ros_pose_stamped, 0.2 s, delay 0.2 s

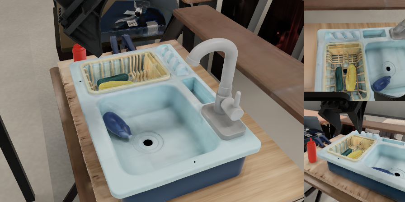R 328 4 170, 63 -17 -76, -12 -99 12, 74. Camera 240 -541 460, 28 72 -63, 93 -37 -1
pose: {position: {x: 0.3275, y: 0.0043, z: 0.1705}, orientation: {x: 0.937, y: -0.035, z: 0.338, w: 0.077}}
gripper: {position: 0.0740}

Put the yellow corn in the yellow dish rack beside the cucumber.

pose: {position: {x: 0.3250, y: 0.0057, z: 0.1755}, orientation: {x: 0.938, y: -0.036, z: 0.334, w: 0.083}}
